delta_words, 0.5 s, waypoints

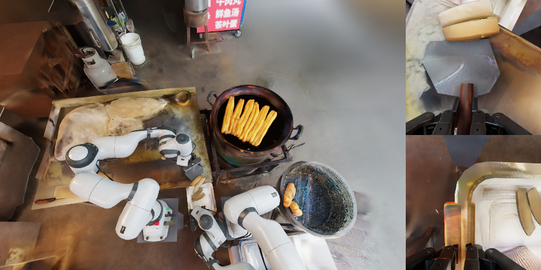R 10 1310 59, -2 99 13, -15 -13 98, 11. L -105 1164 379, 1 100 -7, -83 -3 -56, 20. Camera 1335, 0 89 46, 100 0 0

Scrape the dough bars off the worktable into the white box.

R right 0 tipaway 0 close 11 L right 50 near 45 tipnear 3 cw 10 close 20
